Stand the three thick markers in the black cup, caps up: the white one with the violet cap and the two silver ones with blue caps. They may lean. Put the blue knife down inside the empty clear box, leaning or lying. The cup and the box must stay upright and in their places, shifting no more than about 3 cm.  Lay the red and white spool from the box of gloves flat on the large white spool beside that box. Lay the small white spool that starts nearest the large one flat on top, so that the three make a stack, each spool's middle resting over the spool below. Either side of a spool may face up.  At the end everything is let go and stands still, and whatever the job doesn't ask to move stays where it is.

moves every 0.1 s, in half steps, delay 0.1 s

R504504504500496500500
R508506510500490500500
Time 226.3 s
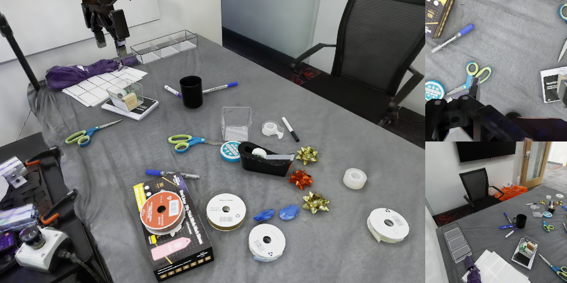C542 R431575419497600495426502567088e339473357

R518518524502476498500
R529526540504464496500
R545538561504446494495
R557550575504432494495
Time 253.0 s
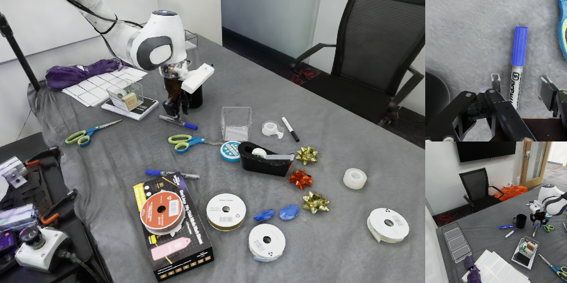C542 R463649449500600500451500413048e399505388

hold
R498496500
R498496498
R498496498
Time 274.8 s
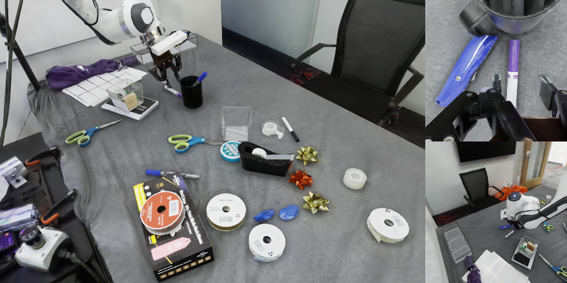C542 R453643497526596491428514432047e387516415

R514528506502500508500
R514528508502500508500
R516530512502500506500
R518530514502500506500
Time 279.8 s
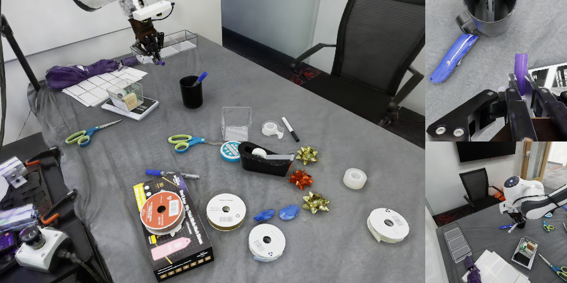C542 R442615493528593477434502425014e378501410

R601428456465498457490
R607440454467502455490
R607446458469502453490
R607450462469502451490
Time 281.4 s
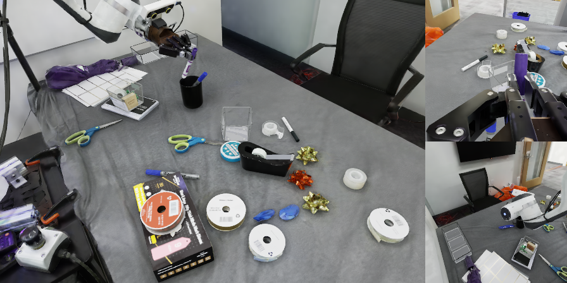C542 R477601466575531442439498421014e374512422

R516492530502498488490
R514492528502498488490
R512494528502498488490
R512494528502498488490
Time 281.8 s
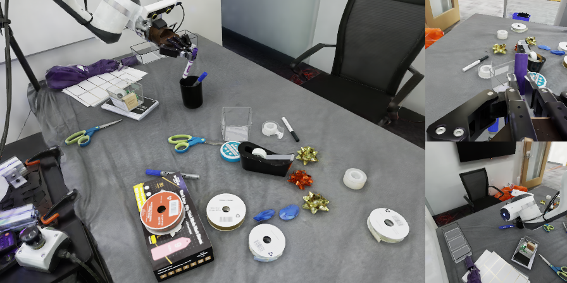C542 R478600467575531442439499421014e374513422

R510496526502498490490
R508500518500498492490
R506500510
R504500502
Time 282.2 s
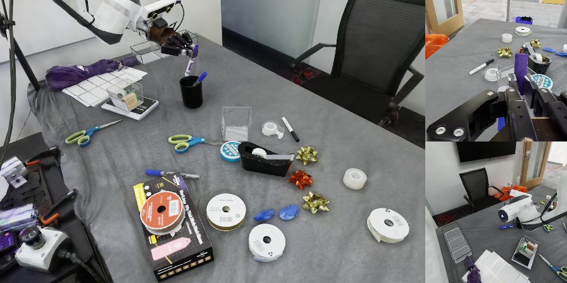C542 R478600470577528443440502420014e373515424

hold
R500498496
R498496498
R498498498
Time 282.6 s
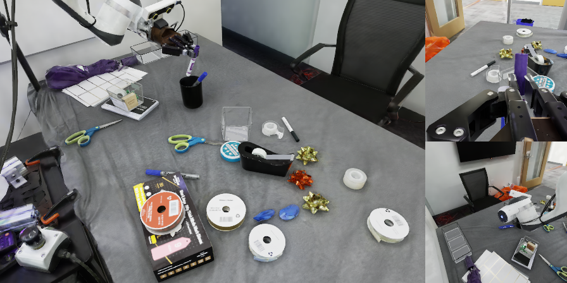C542 R479600471577527443440503420014e373516425

R498498498
R498498498
R498498498
R498498498
R498498498
R498498498
R498498498
R498498498
R496500496
R496502496
R496502496
R496502496
R496502496
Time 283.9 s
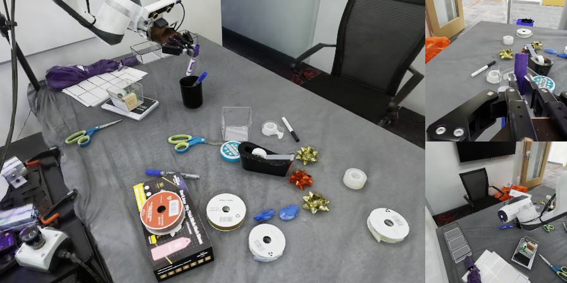C542 R479600471577527443440503420014e373516425

hold
hold
hold
hold
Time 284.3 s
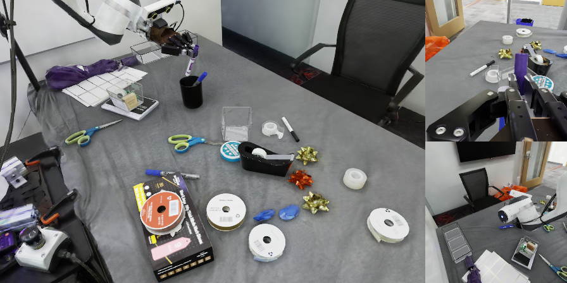C542 R479600470577527443440503420014e373516424

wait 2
R502506502
R502512504
R498526506
R496540508
R496560514
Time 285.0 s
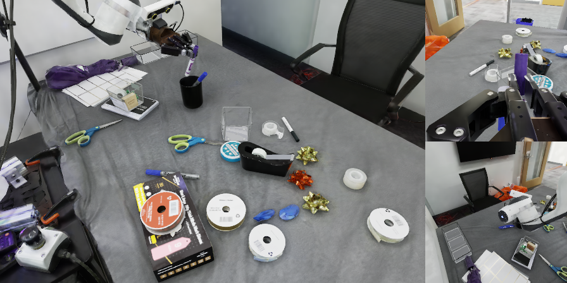C542 R478600470577527443440502420014e373516425

R496576516
R496588520
R496592524
R498586526
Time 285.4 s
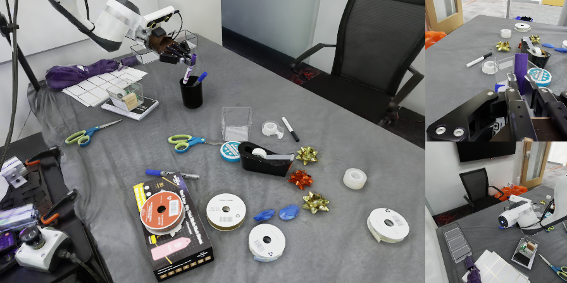C542 R476609470577528443440500420014e373519426

R498580526
R500566526504500496490
R500556524504500496490
R502544524504500496490
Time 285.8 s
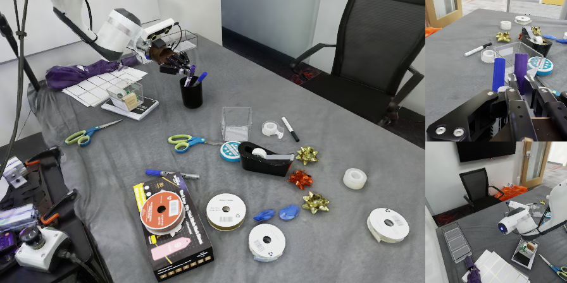C542 R474618471577527442440499420014e374525429

R502536522504500496490
R502528522504500496490
R502524520504500496490
R502520520506500496490
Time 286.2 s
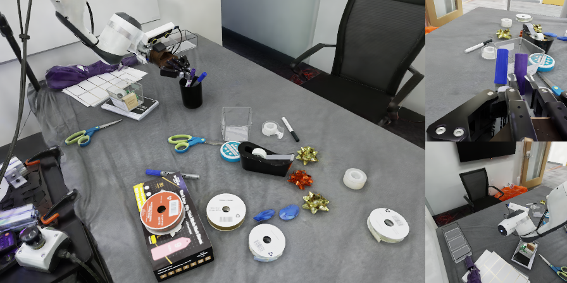C542 R474621471577527443440499420014e374527429

R502520518506500496490
R502518518504500496490
R504518518504500496490
R504516516
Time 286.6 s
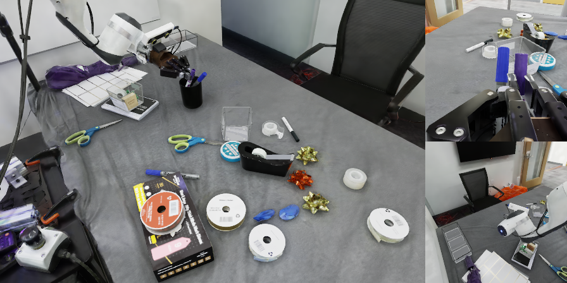C542 R474621472577527443441500420014e374528430

R504512510
R504506506
R504500500
R504496498
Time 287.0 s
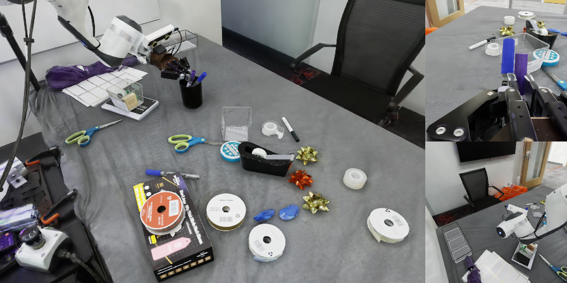C542 R474624474578527443441502420014e374531431

R502496498
hold
hold
hold
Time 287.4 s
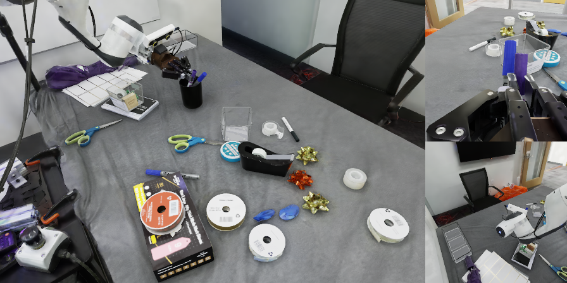C542 R474623474578527443440503420014e374531431

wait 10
R498498498500500500518
R496498498500500500518
R496498498500500500518
R496498498500500500509
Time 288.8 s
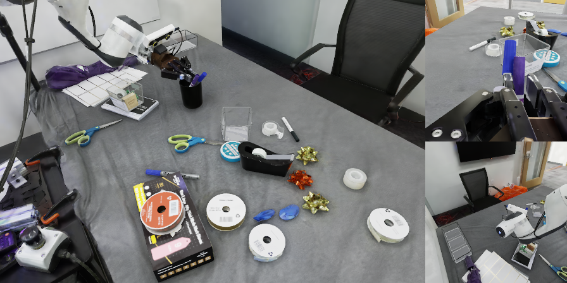C542 R474623474578527443440502420027e374531431

R492494504
R486488508
R468478515502500502500
R450468519502500504500
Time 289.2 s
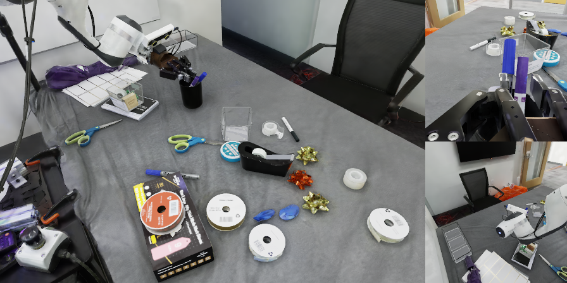C542 R473623475578527444441502419031e373530431

R438474481504498516500
R431482441504496528500
R434496389507494540505
R440504353511490550505
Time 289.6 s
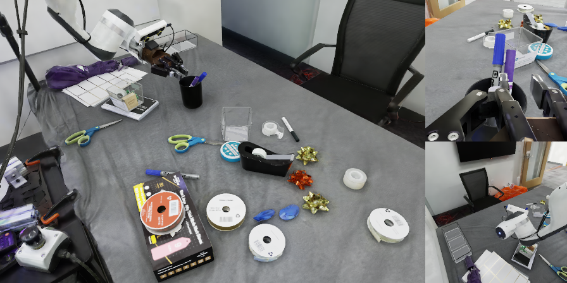C542 R465622474577534445442499418032e371522428

R441504327515486554506
R437500315515484556500
R431492313517482554500
R427486317517480550500
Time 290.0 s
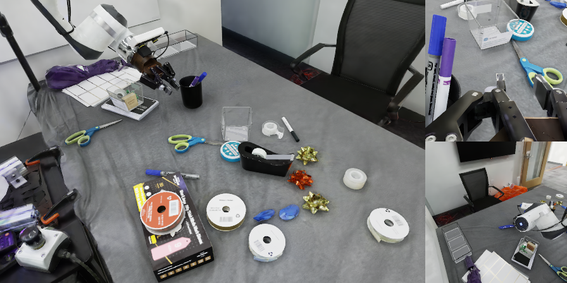C542 R458625452567556452448490415038e372502413

R429486323517476546505
R431488327517474544505
R435500331519474544506
R439510335521472544500
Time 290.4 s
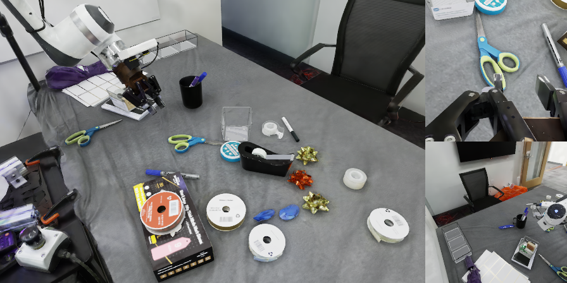C542 R450626430556574461457485411043e370486394

R446524347521472540500
R454536359521472538500
R468546385518476530500
R482552406514480524500
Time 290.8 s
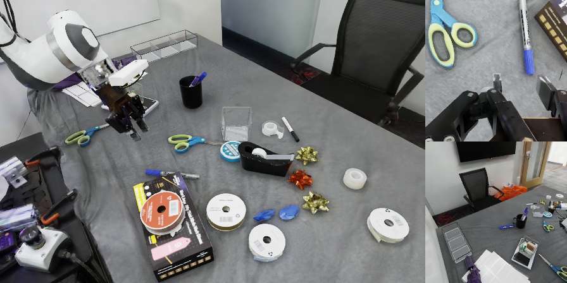C542 R440630406540588476472487405045e367479377

R503552440508486514500
R519554464504490508500
R528552484500492504500
R536550495
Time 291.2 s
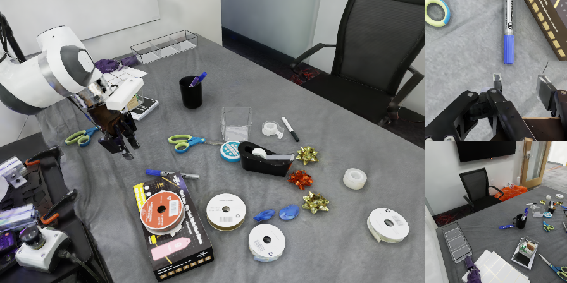C542 R435637393532594485480491402045e371480373

R540538499
R540528499
R538518499
R536512499
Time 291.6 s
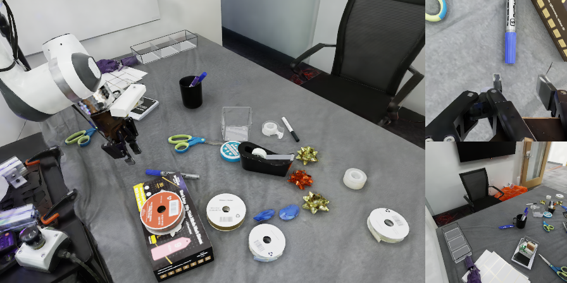C542 R435641393531594485482491402045e376482376

R534510499
R528508498
R518508498
R508506498
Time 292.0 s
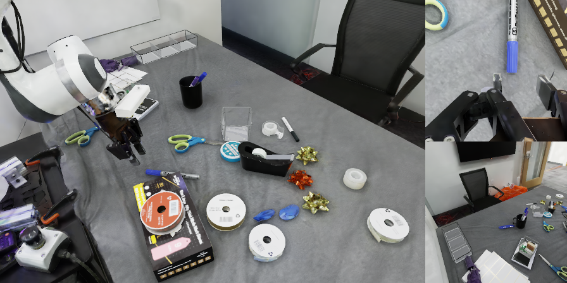C542 R439642393532594485482491402045e378484377

hold
hold
R498496502
R498496502
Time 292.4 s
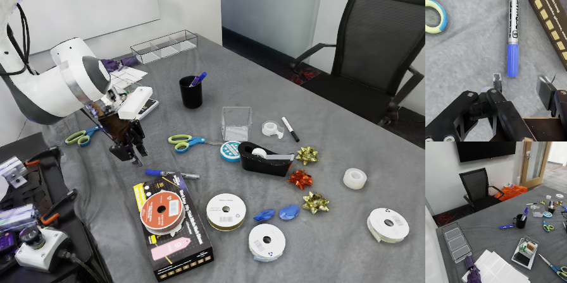C542 R440643392532594485482491402045e379485377

R498496502
R498496500
R498496500
R498496500
R498496500
R498496500
R498496500
R498496500
R498496500
R498496500
hold
R496498500
R496500498
hold
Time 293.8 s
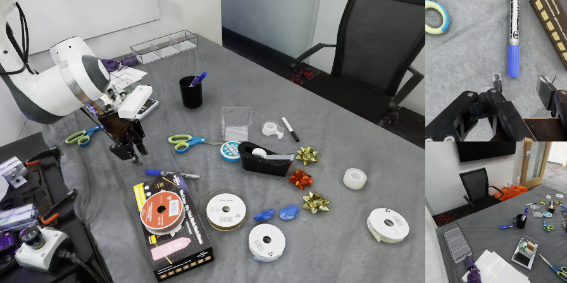C542 R440643393532594486482491402045e379484377

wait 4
R506504498
R510508498
R512510496
R516514496
R520518496
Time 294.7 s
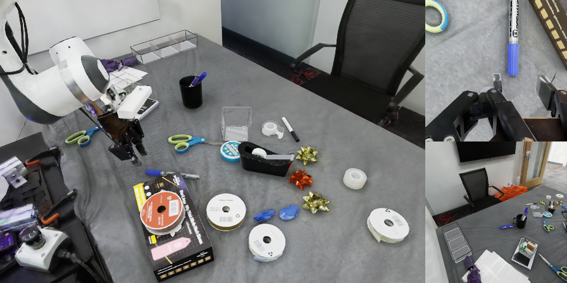C542 R439643393532594486482491402045e379484377

R522520498
R526526498
R526530500
R526530500
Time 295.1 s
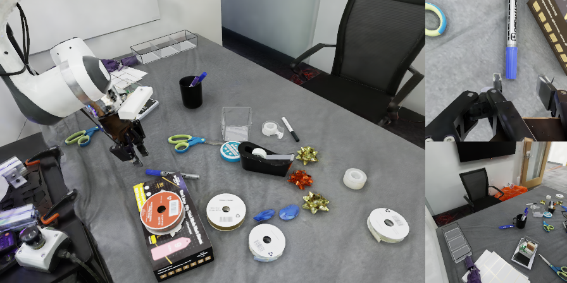C542 R441643392532594485482491402045e380485377

R526532502
R524534502
R524534504
R522534504
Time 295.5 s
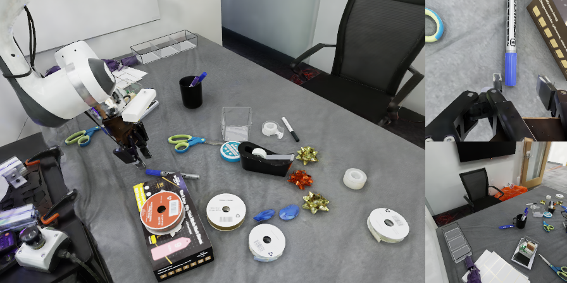C542 R443645391533593485482490402045e382486378

R522536506
R520536506
R518536506
R518538506
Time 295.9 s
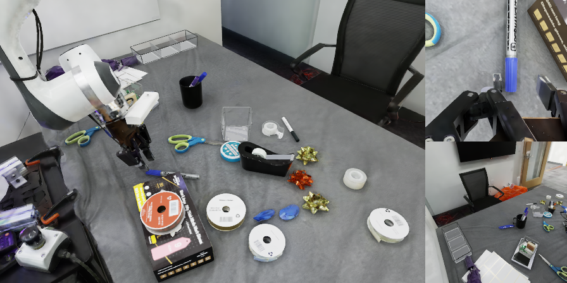C542 R444647391533593484482490402045e384488379

R516536506
R516538508
R514540508
R512538508
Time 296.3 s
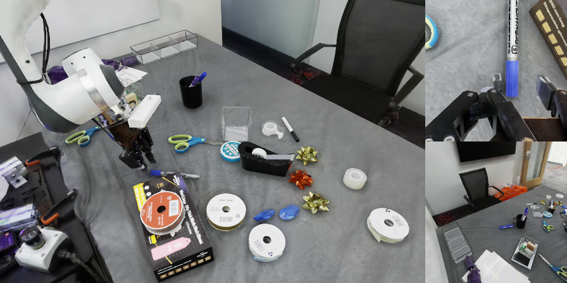C542 R446649390533593484482490402045e386490380

R512538508
R512540506
R510536508
R510538506
